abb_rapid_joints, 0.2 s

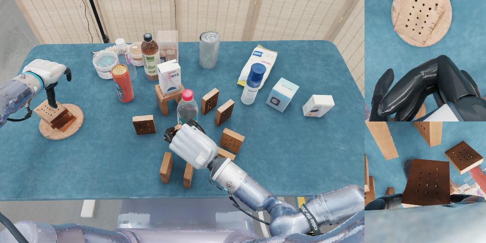R joints 30 -105 4 -98 -99 64 -95, 312 2 154, 64 15 -76, 23 90 38, 66, tips -13 87 125, -24 142 140, -27 79 86, -39 82 70, -56 79 65. L joints -39 -54 -19 -105 19 44 59, 446 392 162, -1 -4 -100, 99 -10 0, 96, tips 13 76 133, 26 159 138, 30 80 88, 41 82 68, 57 79 64. Camera -3 -5 712, 54 3 -84, 3 -100 -2
T_ROB_R: MoveAbsJ [30.3,-105.3,3.7,-97.8,-98.9,63.8,-95.0], vmax, fine, tool0;
T_ROB_R: g_MoveTo 65.7;
T_ROB_R: Set_thumb [-13.5,87.5,125.0];
T_ROB_R: Set_index [-23.7,142.0,140.2];
T_ROB_R: Set_middle [-26.8,78.7,86.4];
T_ROB_R: Set_ring [-39.2,82.0,70.4];
T_ROB_R: Set_little [-55.8,78.8,64.6];
T_ROB_L: MoveAbsJ [-39.3,-54.4,-19.0,-104.8,18.8,43.8,59.0], vmax, fine, tool0;
T_ROB_L: g_MoveTo 95.7;
T_ROB_L: Set_thumb [13.5,75.6,133.1];
T_ROB_L: Set_index [26.1,159.2,137.5];
T_ROB_L: Set_middle [30.3,79.7,87.8];
T_ROB_L: Set_ring [40.8,82.4,68.2];
T_ROB_L: Set_little [57.5,78.7,64.2];

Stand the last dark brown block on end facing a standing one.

T_ROB_R: MoveAbsJ [34.7,-105.2,6.6,-99.0,-94.2,57.8,-98.6], vmax, fine, tool0;
T_ROB_R: g_MoveTo 21.3;
T_ROB_R: Set_thumb [-13.6,87.0,125.5];
T_ROB_L: MoveAbsJ [-35.3,-54.7,-20.2,-102.0,25.6,39.9,55.9], vmax, fine, tool0;
T_ROB_L: g_MoveTo 100.8;
T_ROB_L: Set_index [26.1,159.1,137.6];
